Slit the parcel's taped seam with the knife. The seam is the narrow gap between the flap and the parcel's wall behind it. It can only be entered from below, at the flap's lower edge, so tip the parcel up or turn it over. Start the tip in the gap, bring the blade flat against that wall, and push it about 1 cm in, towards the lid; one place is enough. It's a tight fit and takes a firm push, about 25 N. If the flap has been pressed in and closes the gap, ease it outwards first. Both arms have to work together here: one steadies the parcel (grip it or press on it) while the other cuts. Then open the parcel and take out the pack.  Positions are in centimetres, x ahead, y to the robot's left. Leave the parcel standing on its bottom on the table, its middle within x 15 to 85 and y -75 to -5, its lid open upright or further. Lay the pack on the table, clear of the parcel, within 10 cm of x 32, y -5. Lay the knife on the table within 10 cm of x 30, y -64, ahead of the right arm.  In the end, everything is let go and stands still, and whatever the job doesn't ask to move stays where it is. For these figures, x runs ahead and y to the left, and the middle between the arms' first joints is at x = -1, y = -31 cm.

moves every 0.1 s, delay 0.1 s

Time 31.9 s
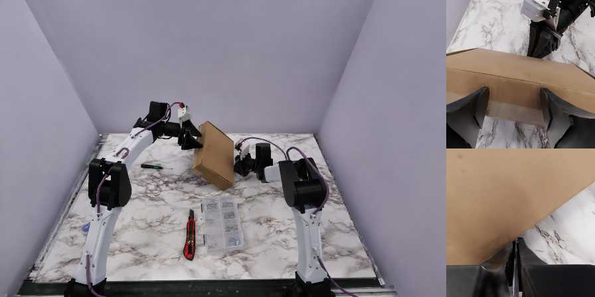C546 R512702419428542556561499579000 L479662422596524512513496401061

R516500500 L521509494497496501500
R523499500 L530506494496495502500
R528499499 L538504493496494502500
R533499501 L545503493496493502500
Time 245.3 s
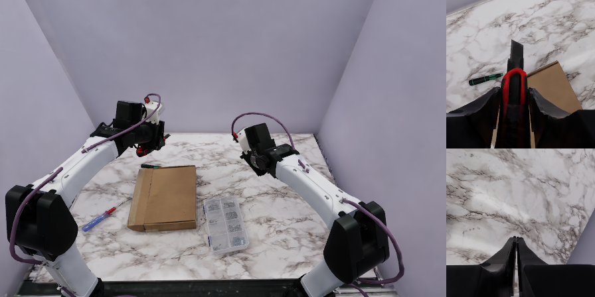C546 R537658383500574567578458546000 L444648405529557576593501464032

R513498503502506513500 L538495509506504498490
R511498503503506514500 L538495508506504498490
R515498503503507516500 L544495508507505497490
R511497502503505513500 L535494508506503497490
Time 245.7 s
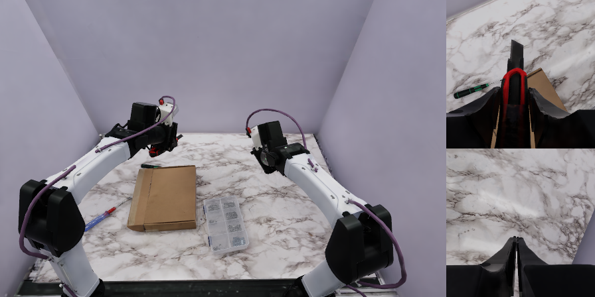C546 R544658385502574567586465537000 L456649406535556575590501457032

R512496502503506513500 L539495505506504497490
R511497501504506514500 L539495505506504497490
R515497502504507516500 L546495505507505497490
R512496501504505513500 L537494505506504497490
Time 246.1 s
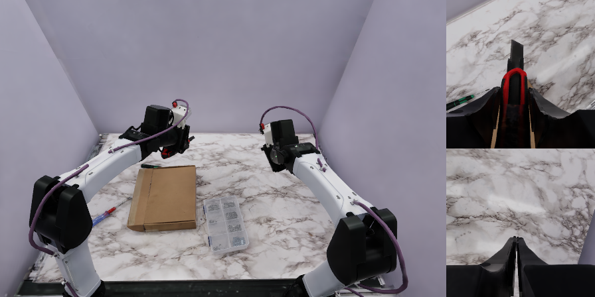C546 R550657386503574568592471528000 L465651406540554574588501452032

R512495501504506513500 L538496502506504497490
R511496501505506513500 L538496502506504496490
R514496500505507515500 L545497501506505496490
R511496500505505513500 L536496502505503496490
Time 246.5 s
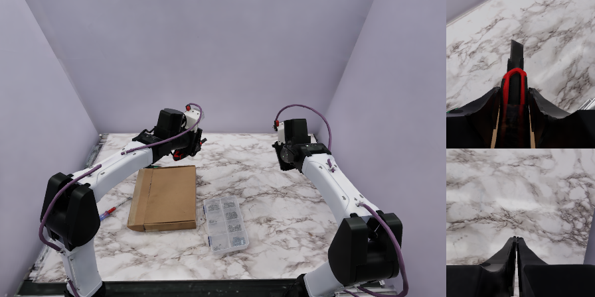C546 R558657386505573568596479516000 L476653405546552572584501446032

R512495500505505513500 L540498499505504496490
R511495500506505513500 L539497498506503496490
R515495499506507514500 L545498497506504495490
R511496499506505512500 L537497499505503496490
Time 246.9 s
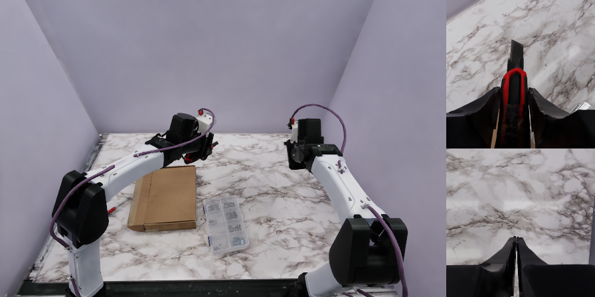C546 R566656386506572569599487505000 L487656403551551570580501440032

R511494498506505512500 L538498497505504496490
R510494498507505513500 L538498496506503496490
R515494497507507514500 L544499494506504495490
R510495498507504511500 L536497496505503495490
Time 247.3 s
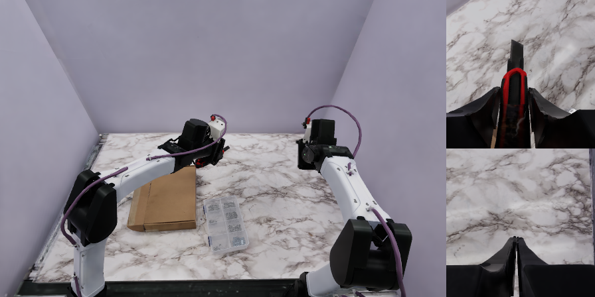C546 R574655385509571570600496491000 L499660400556549567576501435032

R511494498507504511500 L538499493505504495490
R510493498508504512500 L538499493505503495490
R515492496509506513500 L544501491506504494490
R511493497508505511500 L535500494505503495490
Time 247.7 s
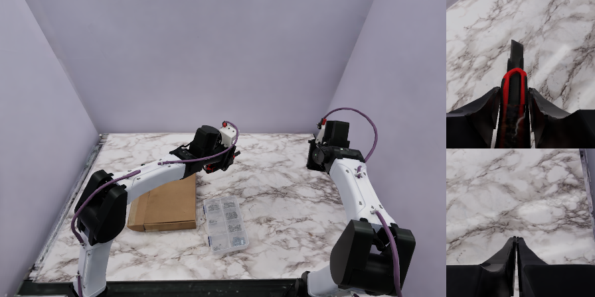C546 R580654384510570571598503482000 L508663397560548564573501431032

R510492496508505511500 L537502490504504495490
R510492497509504511500 L537502490505503495490
R515492495510506513500 L542503489505504494490
R511493496509504510500 L534501492505503495490
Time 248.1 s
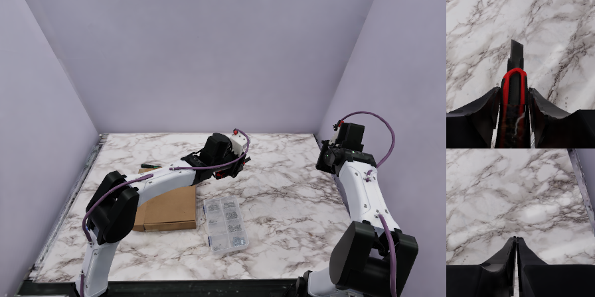C546 R588653382513568572595512471000 L518668394564546561568501427032

R510491495509504510500 L535504488504503495490
R509490495510504510500 L535503488504503494490
R513490493510505512500 L540505486505504493490
R510492495509504509500 L533503489504503494490
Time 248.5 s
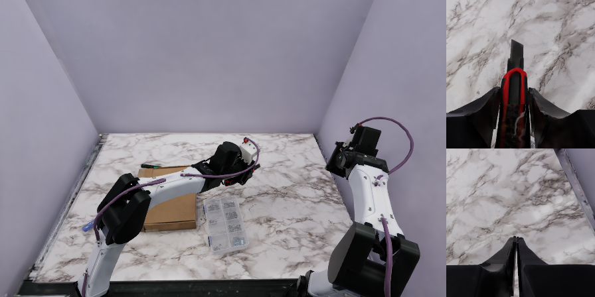C546 R595652379516566573590521461000 L527673389568545558564501423032

R509491495510504509500 L534504486504503495490
R509491494510504509500 L534503484504503494490
R513489490511505511500 L538504483505503493490
R511489493510504508500 L531501486504503494490
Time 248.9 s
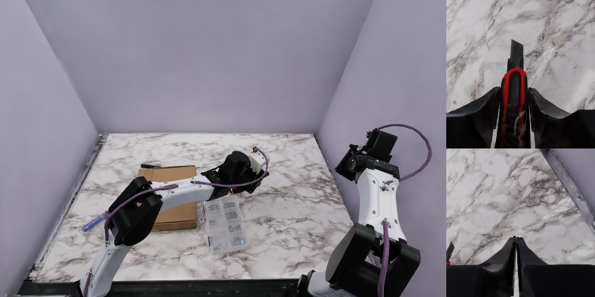C546 R602650376519564574583529453000 L536679384572543554560501420032

R500492498509499506500 L531504483504503494490
R490494504507495503500 L531504482504503494490
R487496505506493502500 L536505479504504493490
R489496505506494502500 L530503483504502494490
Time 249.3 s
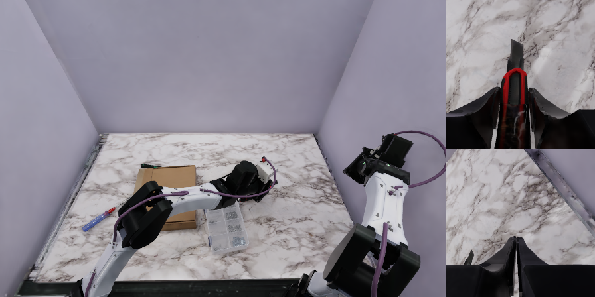C546 R607649374522563575578535448000 L545685377576541550555501416032

R489496505505494501500 L530505479503503494490
R490496504505495501500 L529505478503503493490
R493496503504496500500 L532505476503503492490
R495497503502497500500 L526504481503502493490
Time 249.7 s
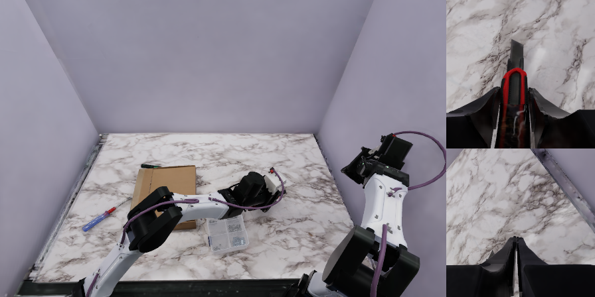C546 R605648374519560577579537451000 L551689371579540546550501413032

R498499502 L520509489503501495490
L514510499503499495490
L510504505503498494490
L509506505503498495490
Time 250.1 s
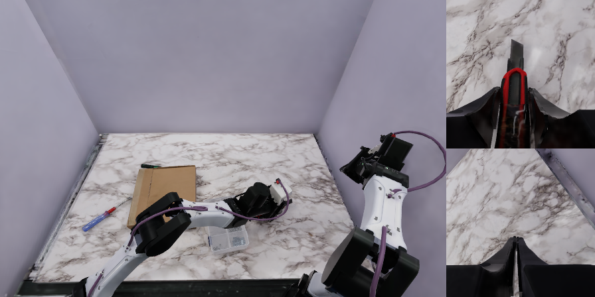C546 R604648375517559579580539454000 L556697365581539543546500411032

L508504505502498495490
L509503505503498495490
L508503505502497495490
L507498505502497495490
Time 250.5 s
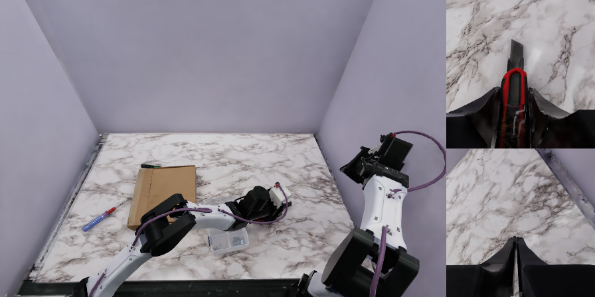C546 R604648375517559579580539454000 L557702365582539543546500411032

L507496504502497495490
L507496504502498495490
L506497504502498496490
L505500503502498496490
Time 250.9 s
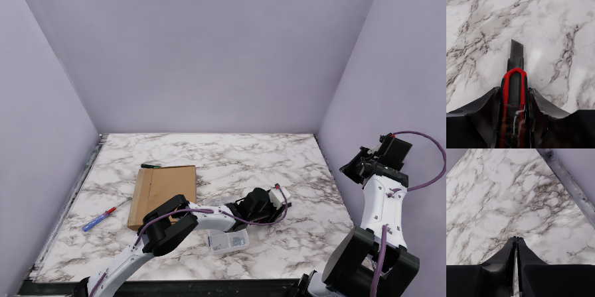C546 R604648375517559579580539454000 L557703366582538543547500412032

R500498499 L504502503502497497490
L504503503502497497490
L503503503501498498490
L502503502
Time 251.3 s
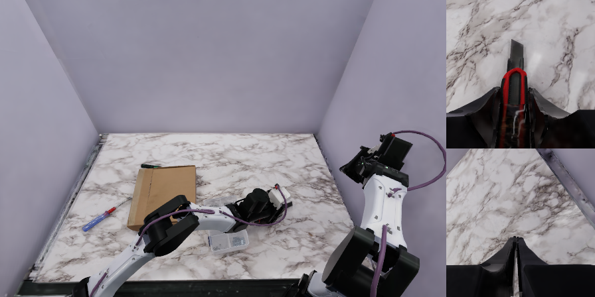C546 R604648375517559579580539454000 L558703366583535544547500412032

L502503501
L501503501
L501503502
L501503502
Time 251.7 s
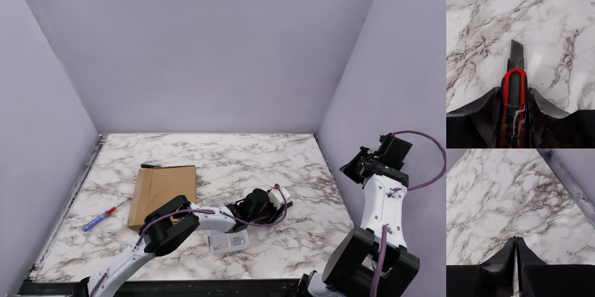C546 R604648375517560578580539453000 L558703366583535544547500412032

L501503501
L500503500
L499503500
L498503500
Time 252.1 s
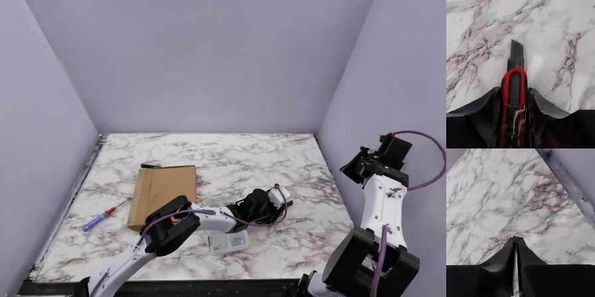C546 R604648375517560578580538453000 L559703367583534545548500412032

L498503500
L498503500
L498503500
L499503499500500501525
L499503499500500501525
L499503499500500501524
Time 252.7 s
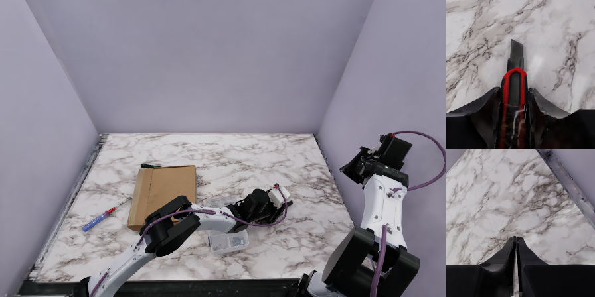C546 R604648375517560578580538453000 L559703367582534546549500413043

L499503499
L499503498
L499503498
L499503498
L499492499
L499481498
L497467499
L495452498
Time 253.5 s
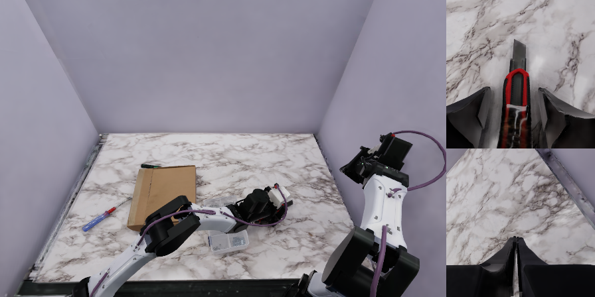C546 R604648375517560578580538453000 L558703368582534547549501413056

L493443499
L487438509498498497500
L480436519496495494500
L472442528493493493500
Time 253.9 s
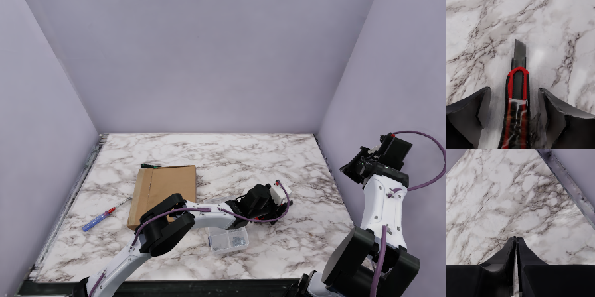C546 R604648375517560578580538453000 L556695368580538546550500413056

L475455524494494494500
L472461523492493494500
L472462518491494493500
L468459519490493493500
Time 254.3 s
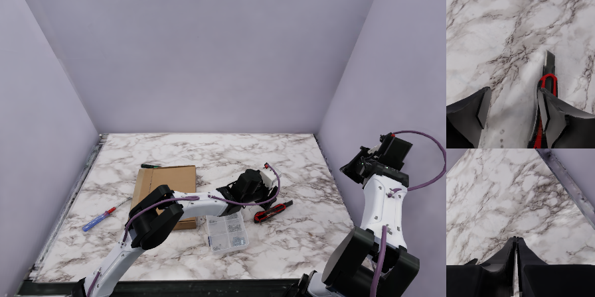C546 R604648375517560578580538453000 L547691377576541551558492419056

L478456512493496492500
L474451517494494491500
L471452517493494491500
L466454517491493491500
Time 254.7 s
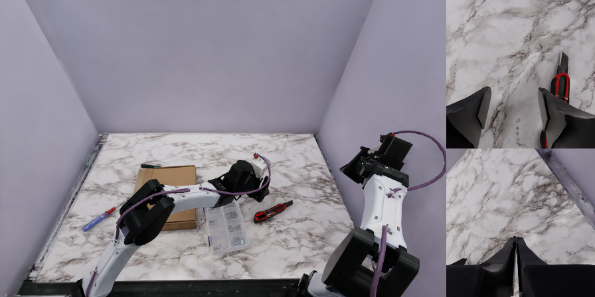C546 R604648375517560578580538453000 L540686382574542553563485424056

L473458513494495492500
L470457512494494492460
L469458510493494491460
L464457511491493491460
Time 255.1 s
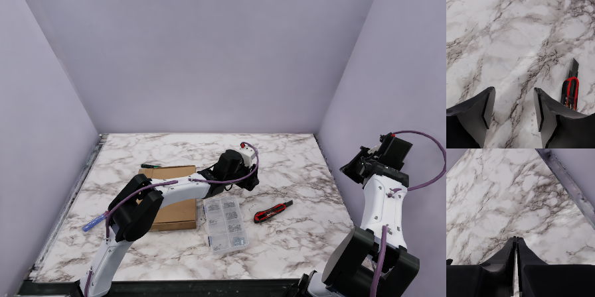C546 R604648375517560578580538453000 L531681388571543556569476431032

L472459509494494492482
L468459511494494492488
L466462508493494492500
L460463508491493491500
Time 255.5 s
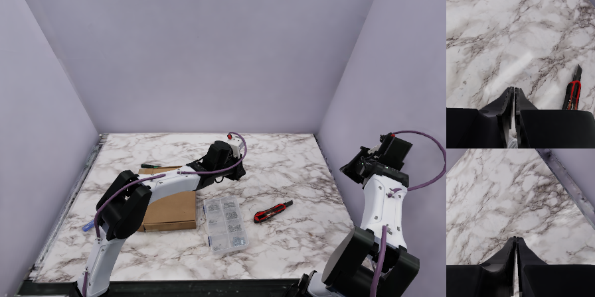C546 R604648375517560578580538453000 L521676393568545558573468439000

L468465506494495492500
L466465507494494492500
L465467505494495493500
L459470504492495493500
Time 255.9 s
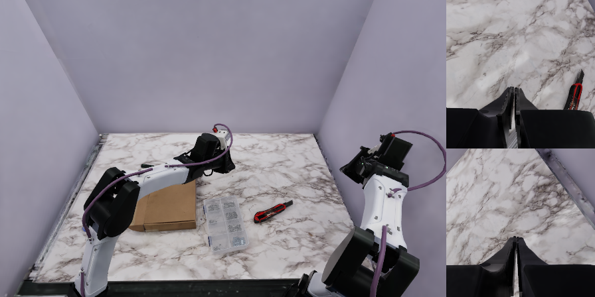C546 R604648375517560578580538453000 L510673398565547560576459450000

L468471503494496494500
R490504511502496502500 L465472503494496493500
R479507521503492504500 L465474501494496493500
R470511531504489506500 L459475500492496493500
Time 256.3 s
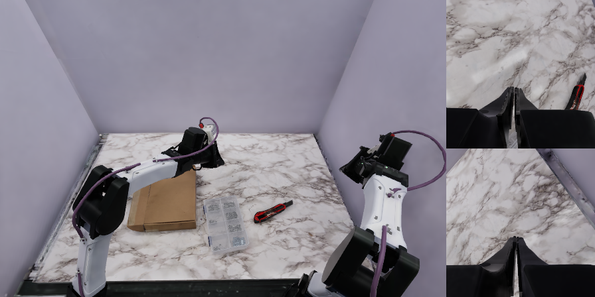C546 R603648375516559579581538455000 L500672401562550561578454458000

R475513526503491506500 L467474500495497494500
R474517526502491508500 L465474500495497494500
R471518525502491509500 L465477497494497494500
R464521528502489511500 L459480496492497494500
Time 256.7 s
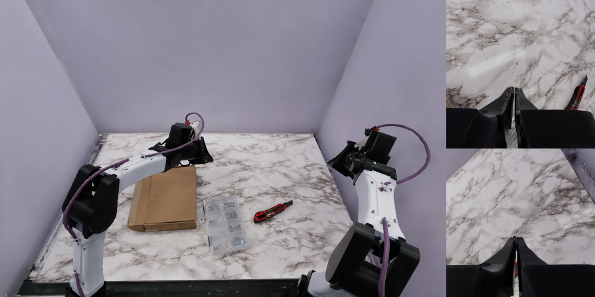C546 R595648383507556582584541465000 L488671404559553561579449467000

R470521522501491510500 L467480496494498495500
R468523519501491510500 L465480496494498494500
R466522518501491511500 L466482492494498494500
R459523521501489511500 L461483491492498493500
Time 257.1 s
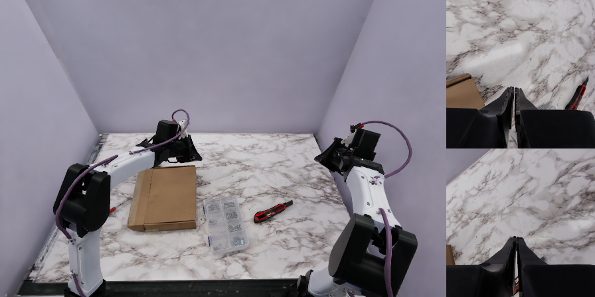C546 R586651390496554584585546475000 L477672405557557559580444476000

R466522517500491510500 L468481492495499494500
R466523515499490510500 L466481492495499494500
R464522513499490510500 L467482489494499493500
R457524515499488511500 L462484487492499492500
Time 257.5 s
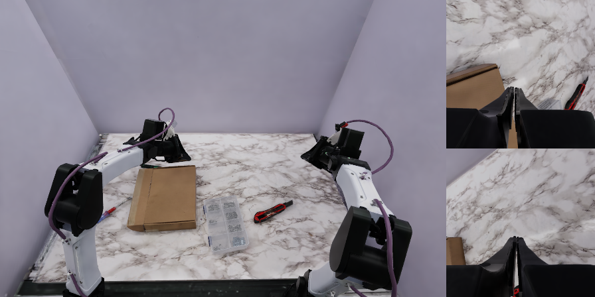C546 R575653395484552584584551484000 L465673406556560557579440485000

R464523510498490510500 L469483488495500493500
R463524508498490510500 L468484487495500493500
R462523506498490510500 L469485484494501492500
R455524507498489511500 L464485483493500491500
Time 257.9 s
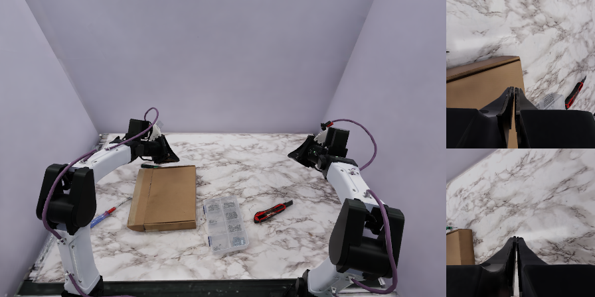C546 R564656399472550582583556494000 L453674405556562555576436494000

R462523504497490510500 L471483485495501493500
R462523502497490510500 L469484484496501492500
R462522501497490510500 L471484481496502491500
R454524501497488510500 L466485480495502490500
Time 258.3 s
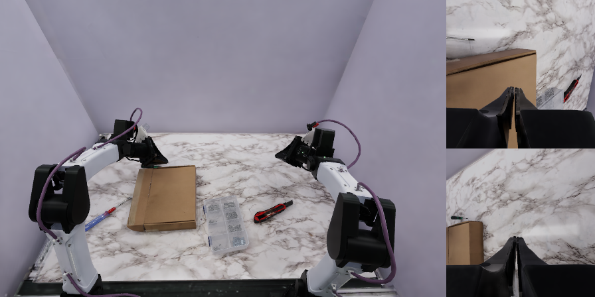C546 R553659401461547579579561503000 L442675404558563552572431503000

R462524499496490509500 L473484481497502492500
R462525497495490509500 L471485480497501490500
R462524495495490509500 L473485478497502489500
R456525494495489510500 L467486476495501487500
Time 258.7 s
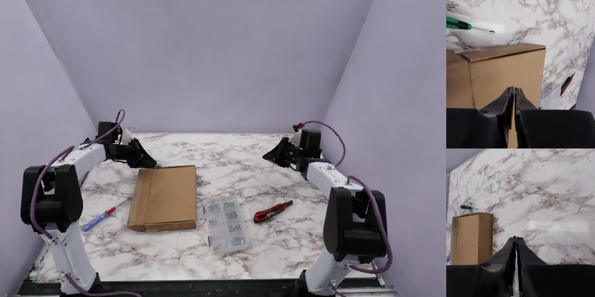C546 R540662402450545574575565511000 L430676401561562550566426512000

R463524493495490508500 L474485479497502489500
R463525491495490508500 L474486479498501488500
R463524491495490508500 L476488477498502486500
R456525489495488509500 L471490475497501483500
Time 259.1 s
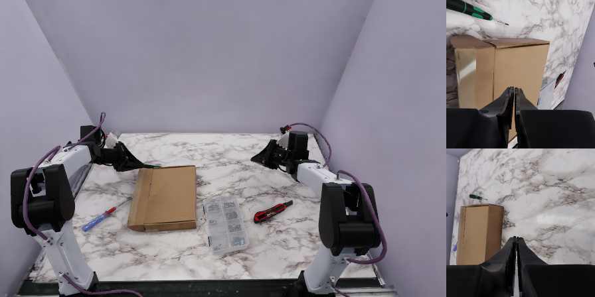C546 R530666401441543569571569517000 L419675398563559551560422518000

R463524489494490508500 L478492477497501486500
R464525487493490508500 L478497477497500485500
R465525486494490508500 L481504476497501483500
R459527484494488508500 L478508474497501480500
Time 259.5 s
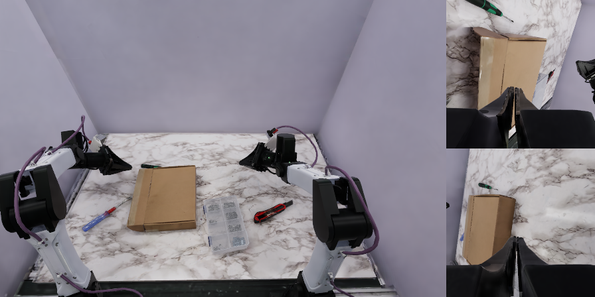C546 R518669399433541562565572523000 L409674394566554553550416522000

R466526484493490507500 L483506478498501483500
R466526483493490506500 L490514482499503485500
R466525483493491506500 L503520485501506487500
R461528482493489507500 L508529487502507487500
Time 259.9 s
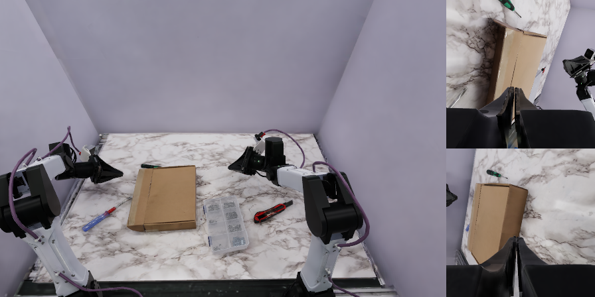C546 R507673396425539554559576528000 L401679389570548553540412527000

R468527483493491506500 L508524488502506489500
R469530485493492505500 L511524490504507492500
R470530489494493505500 L512523493507507494500
R467532490494493505500 L514527494508508494500
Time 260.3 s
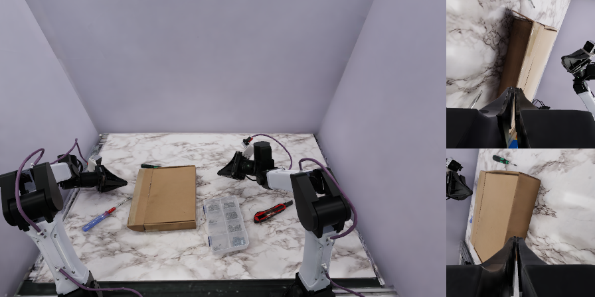C546 R496679393419537546554578531000 L403691386575544549535410527000

R472529491494494504500 L514523493506507494500
R477524496496496504500 L510511495506505495500
R483516503499498503500 L509497497506504496500
R485515507500499503500 L508490499507504496500
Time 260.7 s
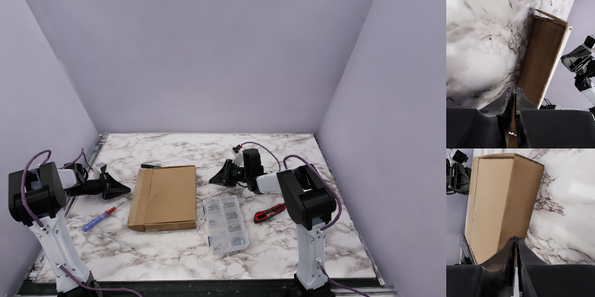C546 R488688390417538540551580530000 L404700385577543547534410526000

R486516506 L508489498506504496500
R489516504 L508489497505504495500
R491514504 L508489497504503495500
R493513505 L507490497504503495500
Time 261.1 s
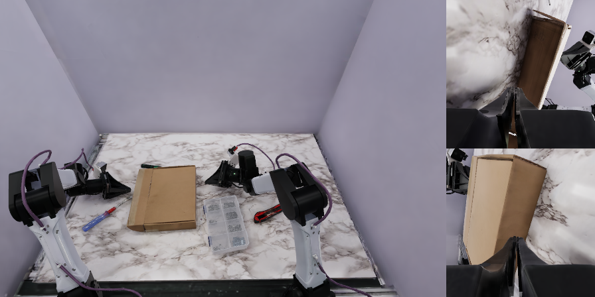C546 R484691391415537539550581532000 L404699385578541547534409523000

R494512506498502501500 L506492497502502497500
R494513505498502501500 L503494498
R494514504498502501500 L501495499
R496513503498502501500 L500496500
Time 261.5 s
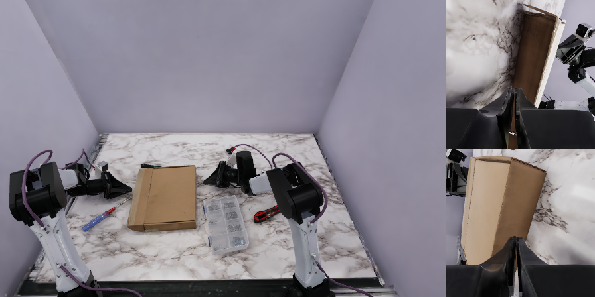C546 R482693392415536539549581532000 L406698385580537547531407521000

R497511503498502501500 L500497500
R499508503498502501500 L500497500
R500507503 L499497500
R500507502 L499497500
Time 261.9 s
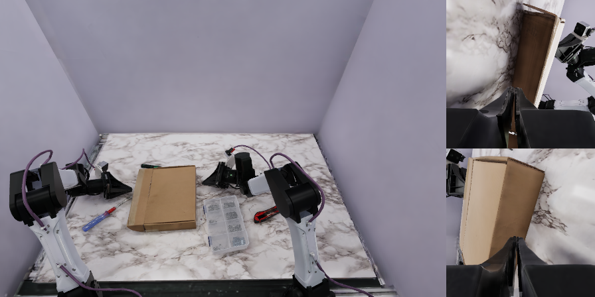C546 R482694392415536540549581532000 L406698385580537547531407521000

R500507502 L499497500
R500507501 L499497501
R500505501
hold
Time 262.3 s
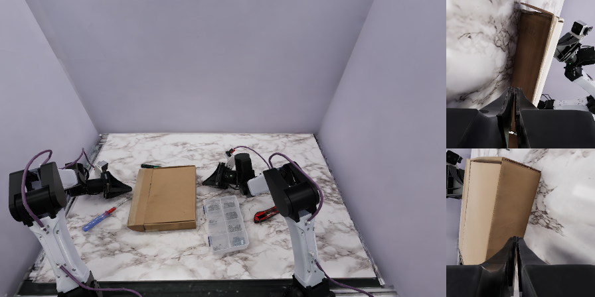C546 R482695392416536540549582530000 L406697385580537547531407520000

hold
hold
hold
hold
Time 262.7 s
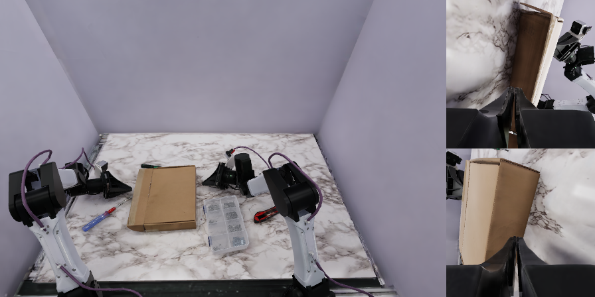C546 R482695393416536540549582530000 L406697385580537547531407520000

hold
R495500503 L510506506
R490501506 L521510511
R485501509 L528511514
R483504509 L529509515
R486505505497500499500 L523504518502498502500
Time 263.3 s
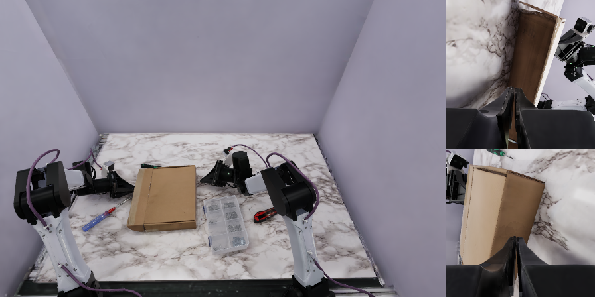C546 R477694396415534541548581532000 L414699386582537544530407522000

R489506503496500498500 L518502519503497502500
R495507500496500498500 L511486516503497502500
R498507498496500498500 L506470512503497502500
R501508497496500498500 L501470509503497502500
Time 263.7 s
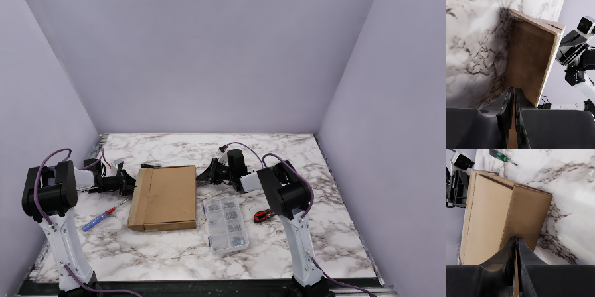C546 R474694398415534541548581533000 L420698390581538544530407523000

R501508496496500498500 L501463507503498501500
R501507497496500499500 L503462504502498499500
R501507497497500499500 L504471503
R501506497 L507465504501499498500
